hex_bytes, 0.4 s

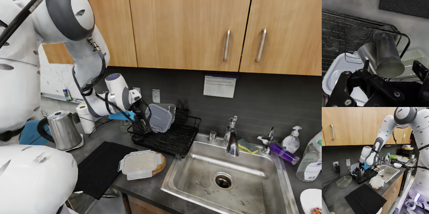R -190 502 796, 10 93 36, -97 1 25, 88. Camera 808, -3 46 89, 100 6 0

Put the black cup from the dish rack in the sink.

7E77FE87E800800800017
